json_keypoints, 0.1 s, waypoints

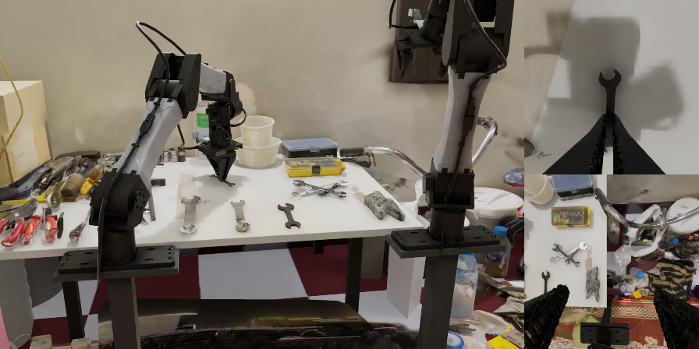R 272 -356 310, 43 2 -90, -2 -100 -3, 94. L 447 99 20, 1 -1 -100, 50 -86 1, 9. Camera -845 166 456, 94 -13 -32, -14 -99 0
{"right": {"points": [220.0, -358.8, 418.4, 273.4, -299.4, 312.2, 271.1, -413.2, 308.5]}, "left": {"points": [445.6, 99.6, 140.3, 454.0, 86.0, 20.5, 439.2, 111.5, 20.2]}}

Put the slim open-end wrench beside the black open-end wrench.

{"right": {"points": [219.9, -358.6, 418.5, 273.2, -299.1, 312.3, 271.0, -413.0, 308.6]}, "left": {"points": [443.2, 100.3, 165.4, 453.3, 88.3, 45.9, 441.9, 108.0, 45.1]}}
